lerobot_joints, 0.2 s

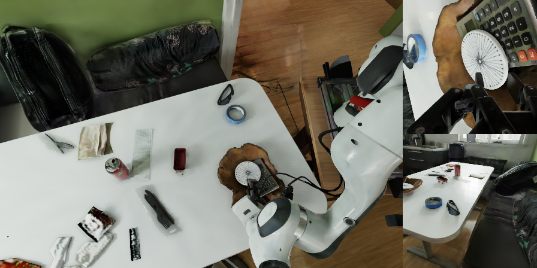R joints 47 48 1 -86 -30 96 58, 457 320 77, -2 -72 -69, -7 69 -72, 37. Camera 630 518 878, 3 -45 -89, -100 -6 0
{"j1.pos": 46.6, "j2.pos": 48.3, "j3.pos": 1.2, "j4.pos": -85.6, "j5.pos": -30.4, "j6.pos": 96.3, "j7.pos": 58.3, "grip.pos": 42}

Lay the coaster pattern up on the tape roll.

{"j1.pos": 46.1, "j2.pos": 49.8, "j3.pos": 1.2, "j4.pos": -84.5, "j5.pos": -30.4, "j6.pos": 96.7, "j7.pos": 57.1, "grip.pos": 42}
